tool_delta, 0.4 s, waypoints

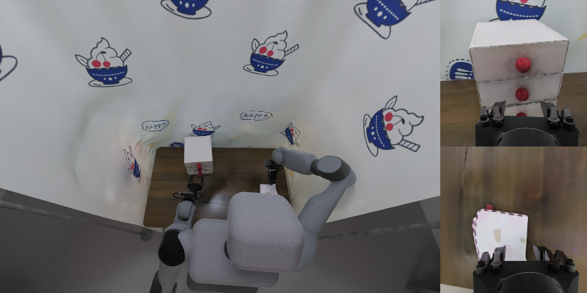R 361 1273 414, 1 98 -19, -6 19 98, 50. L -129 1218 431, 12 47 87, 99 0 -13, 62. Camera 1362, 1 88 47, 100 -2 0

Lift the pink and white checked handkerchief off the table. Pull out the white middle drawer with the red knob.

R494504536500502507499 L502500527500500500495
